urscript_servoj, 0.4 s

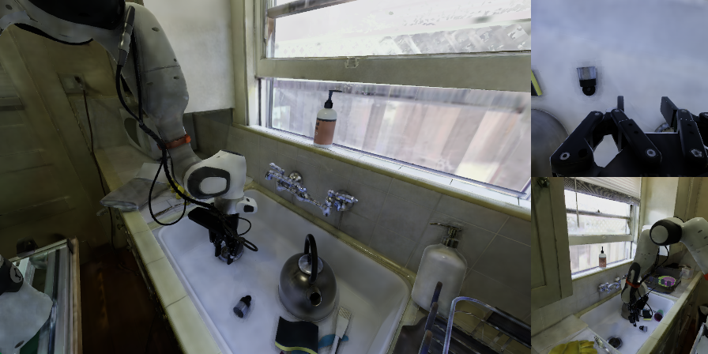R joints 14 37 -14 -132 5 155 -18, 435 -37 -35, -24 -12 -96, -25 97 -5, 52. Camera 236 -464 501, 58 67 -46, 76 -65 2
servoj([0.2482, 0.6394, -0.2442, -2.2967, 0.0943, 2.7028, -0.3092])
rq_move(103)

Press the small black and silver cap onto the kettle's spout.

servoj([0.1169, 0.7575, -0.2382, -2.1440, 0.0552, 2.6219, -0.4622])
rq_move(104)
